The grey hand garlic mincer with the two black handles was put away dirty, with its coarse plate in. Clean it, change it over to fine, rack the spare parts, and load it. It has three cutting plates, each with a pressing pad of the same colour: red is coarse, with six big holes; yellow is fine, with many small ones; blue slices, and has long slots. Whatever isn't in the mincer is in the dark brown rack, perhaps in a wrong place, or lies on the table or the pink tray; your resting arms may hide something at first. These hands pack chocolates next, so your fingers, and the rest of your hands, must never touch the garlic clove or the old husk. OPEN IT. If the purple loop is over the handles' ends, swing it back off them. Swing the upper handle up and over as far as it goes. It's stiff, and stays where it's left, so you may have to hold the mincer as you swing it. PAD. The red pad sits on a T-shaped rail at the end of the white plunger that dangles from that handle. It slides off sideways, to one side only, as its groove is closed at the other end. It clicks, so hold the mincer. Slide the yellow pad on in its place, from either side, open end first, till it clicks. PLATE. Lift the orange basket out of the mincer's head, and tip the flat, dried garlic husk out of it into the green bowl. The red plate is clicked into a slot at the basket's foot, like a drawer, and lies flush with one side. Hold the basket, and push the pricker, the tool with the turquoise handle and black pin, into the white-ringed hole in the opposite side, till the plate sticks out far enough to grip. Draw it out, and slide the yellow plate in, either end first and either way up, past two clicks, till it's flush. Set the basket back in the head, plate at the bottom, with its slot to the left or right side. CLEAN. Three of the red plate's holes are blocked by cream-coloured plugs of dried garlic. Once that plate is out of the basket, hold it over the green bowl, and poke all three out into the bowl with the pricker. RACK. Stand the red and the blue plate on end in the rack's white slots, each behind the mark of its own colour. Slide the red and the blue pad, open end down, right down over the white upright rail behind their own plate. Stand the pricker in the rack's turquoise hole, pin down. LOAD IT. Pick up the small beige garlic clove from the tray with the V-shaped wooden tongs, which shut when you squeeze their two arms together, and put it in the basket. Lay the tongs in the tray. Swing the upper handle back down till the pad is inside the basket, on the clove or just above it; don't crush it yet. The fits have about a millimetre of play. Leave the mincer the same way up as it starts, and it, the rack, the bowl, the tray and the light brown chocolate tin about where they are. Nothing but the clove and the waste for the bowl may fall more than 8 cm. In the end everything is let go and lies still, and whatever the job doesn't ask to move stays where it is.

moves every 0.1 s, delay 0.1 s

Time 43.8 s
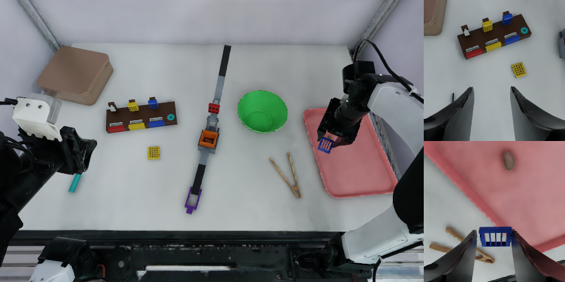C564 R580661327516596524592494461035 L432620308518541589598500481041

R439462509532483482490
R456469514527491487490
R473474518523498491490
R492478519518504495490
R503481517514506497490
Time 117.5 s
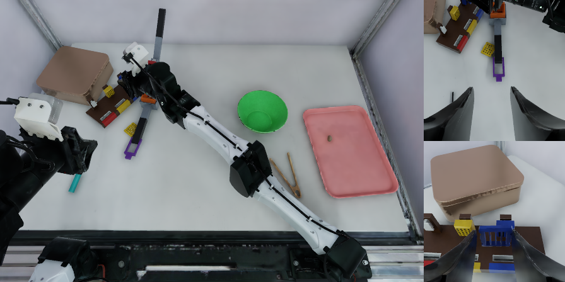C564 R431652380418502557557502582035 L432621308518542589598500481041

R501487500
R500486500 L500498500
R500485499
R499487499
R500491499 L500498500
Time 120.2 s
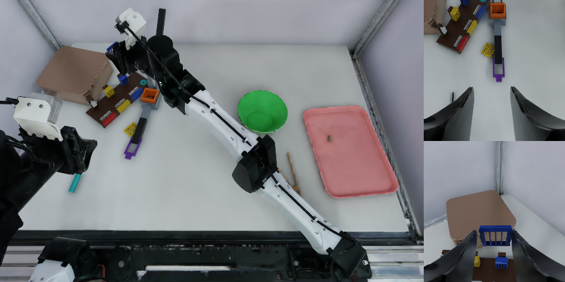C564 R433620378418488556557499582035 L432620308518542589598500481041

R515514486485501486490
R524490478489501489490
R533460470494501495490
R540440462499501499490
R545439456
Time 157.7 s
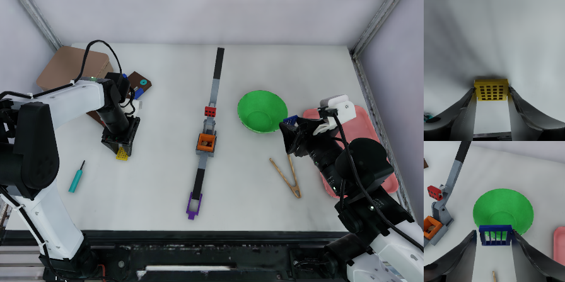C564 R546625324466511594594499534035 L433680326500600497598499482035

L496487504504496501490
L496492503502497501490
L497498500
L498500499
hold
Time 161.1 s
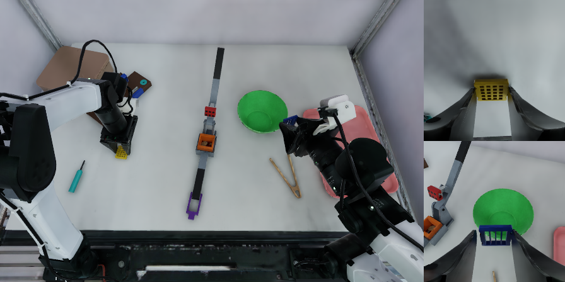C564 R546625324466511594594499534035 L432680328500600501599500487035

hold
hold
L500499499499500500516
L500500499500500500516
L500499499500500500514
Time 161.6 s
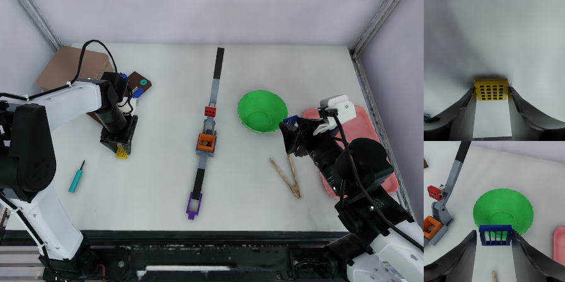C564 R546625324466511594594499534035 L432680328500600501599500487042

hold
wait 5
L499487499
L499475499499501500500
L492467504500502499540
L485459513502503498540
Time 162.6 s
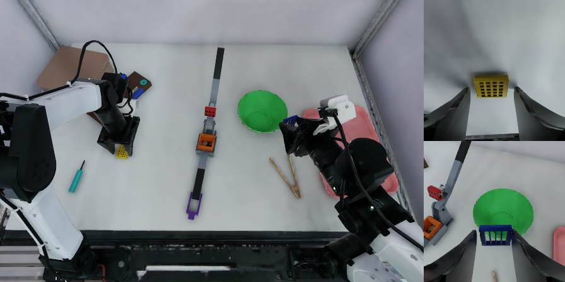C564 R546625324466511594594499534035 L432679326500600498599500486055

L472449526506506497528
L462442532507508496500
L458438537508512494500
L458440538507514493500
L469456531504516493500
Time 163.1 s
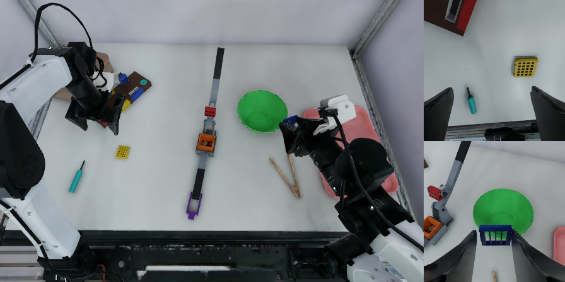C564 R546625324466511594594499534035 L418661340501600509599500483089

L480473524500516493500
L495490509497513494500
L503495502497509494500
L507497498498506495500
L507495501500504496500
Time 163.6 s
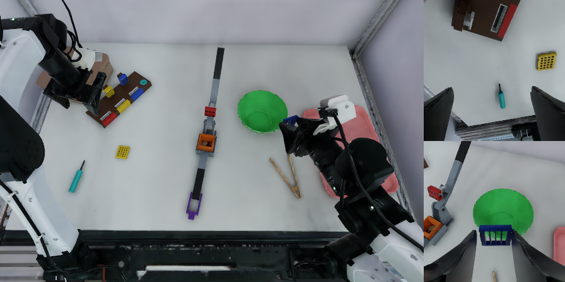C564 R546625324466511594594499534035 L409653348506599511596498471089

L503492512502506496500
L500490522505507495500
L499490536508511494500
L498493542509514493500
L500496531506512493500
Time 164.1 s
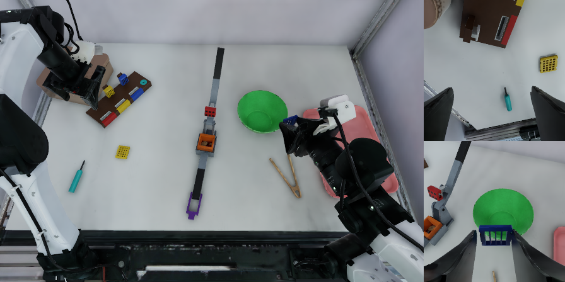C564 R546625324466511594594499534035 L408650356509598516593498463089

L504498517503509494500
L506498502500506495500
L507495501501504496500
L510499515505506496500
L515503527509509495500
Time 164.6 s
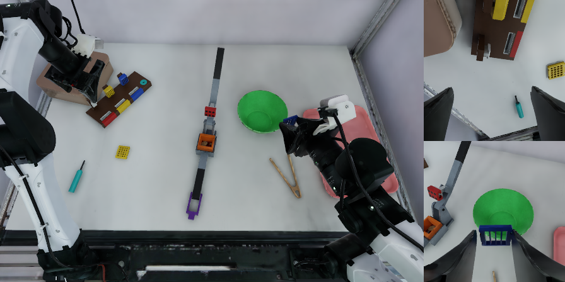C564 R546625324466511594594499534035 L407651360512598516590496457089

L524514536511512494500
L531524540512513494500
L539529540513514495500
L543532537512513495500
L542532534511512495500
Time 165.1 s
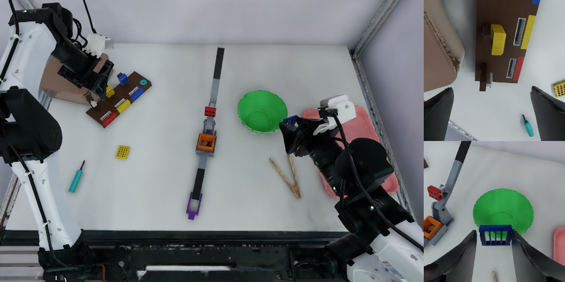C564 R546625324466511594594499534035 L412658368516596522586497448089

L537528534512510495500
L527519528510508496500
L519510521508506496500
L514503516506504496500
L511500511505503496500
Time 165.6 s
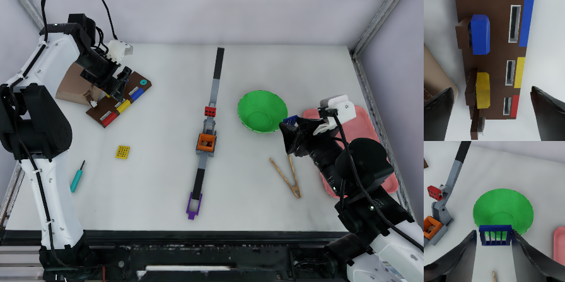C564 R546625324466511594594499534035 L420666374520594527581500442089

L512500509504503497500
L511501508503503497500
L510501506502503497500
L509501504501503498500
L506501503
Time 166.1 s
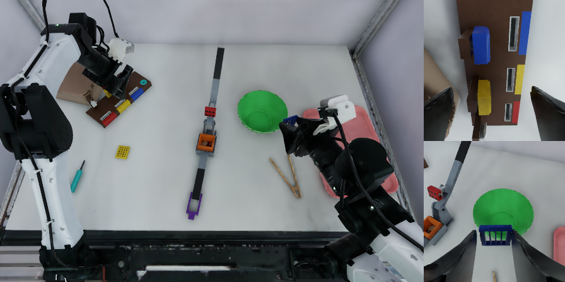C564 R546625324466511594594499534035 L422667376522593529580500440089

L502499502
L500496502
L498495503
L498495502
L498496502
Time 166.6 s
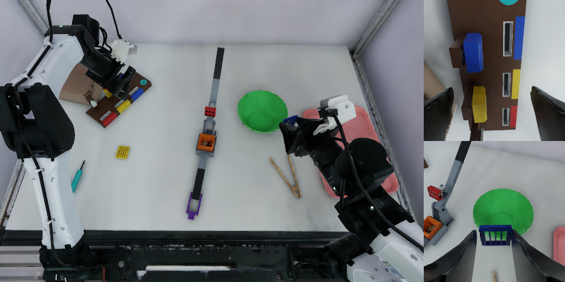C564 R546625324466511594594499534035 L424667377523593529579499439089

L498498500
L499499500
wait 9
L501507501
L503515503
L503514503
L504519505500499500500
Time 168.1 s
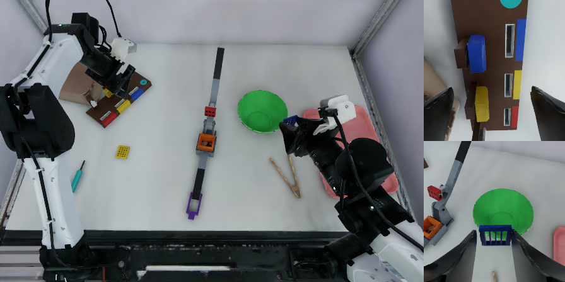C564 R546625324466511594594499534035 L424667378523593530579500439089

L505521505
L506522505
L506520502
L506520500
L505519500
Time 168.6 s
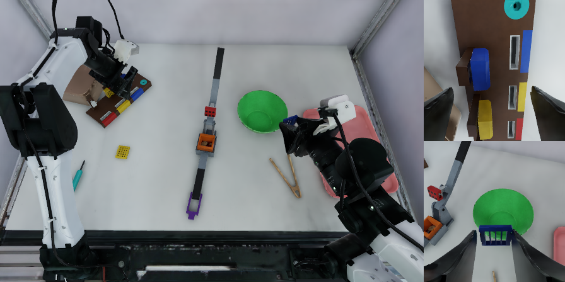C564 R546625324466511594594499534035 L424671380524592531579501438089

L505520500498498500500
L505521500497498500500
L505521500497498500500
L505518499498498500500
L504512500
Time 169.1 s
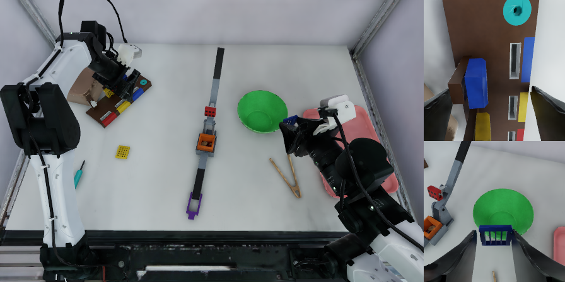C564 R546625324466511594594499534035 L425675380524593529578500438089

L503507501
L503507499
L503507498
L503507497
L502506497
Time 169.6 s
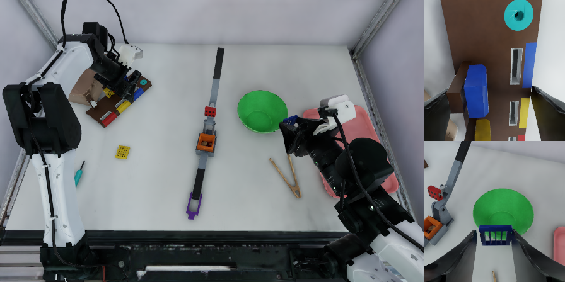C564 R546625324466511594594499534035 L426676381524592530579500438089

L501504498
hold
hold
hold
hold
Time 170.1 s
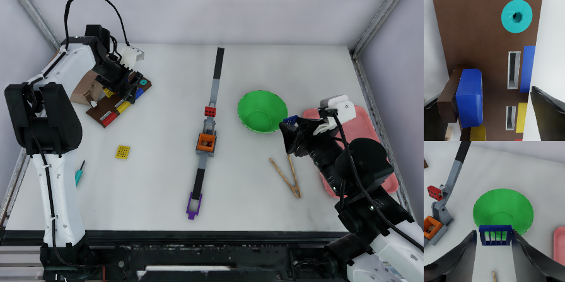C564 R546625324466511594594499534035 L426678380523593530580499439089

hold
L499499500500500500477
L499499500500500500476
L500499500500500500483
L500499500500500500487
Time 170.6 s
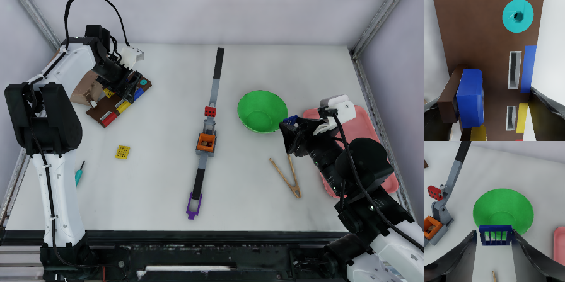C564 R546625324466511594594499534035 L426678380523593530580500440080

L500499500500500499487
L500499500500500499487
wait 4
L507498493500506500490
L514497487500512500490
L520497480500518500490
L526497475499523500490
L530497472499527501490
L533497469498528500490
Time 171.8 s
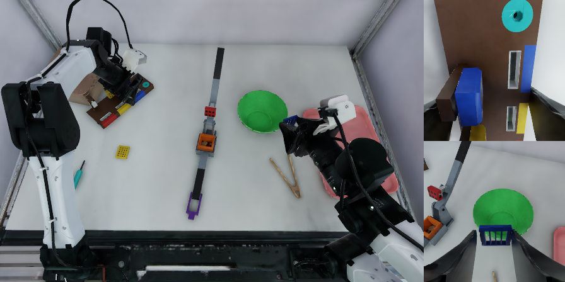C564 R546625324466511594594499534035 L429678378525592530574501433080

L534497468498529500490
L534497467498529499490
L534497467497529499490
L535497466497529498490
L533497466497527498490
